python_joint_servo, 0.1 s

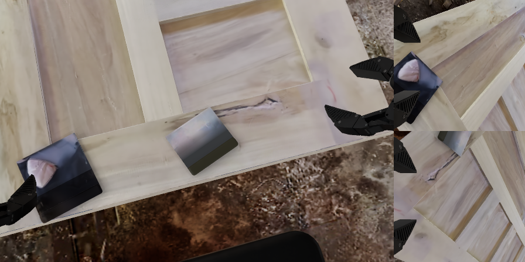R joints 29 -36 -17 -158 -2 72 43, 357 -254 132, 57 32 -76, 65 -74 17, 74. L joints 30 36 31 -149 12 70 -43, 357 316 120, 59 -28 -76, -52 -85 -9, 77. Camera 163 48 797, 27 -7 -96, -25 -97 0
right.servo_j([0.501, -0.624, -0.290, -2.754, -0.029, 1.259, 0.746])
right.gripper.move(0.074)
left.servo_j([0.520, 0.620, 0.536, -2.602, 0.209, 1.230, -0.742])
left.gripper.move(0.077)

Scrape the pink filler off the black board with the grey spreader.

right.servo_j([0.333, -0.817, -0.057, -2.751, -0.039, 1.349, 0.738])
right.gripper.move(0.058)
left.servo_j([0.497, 0.764, 0.462, -2.600, 0.206, 1.288, -0.763])
left.gripper.move(0.061)
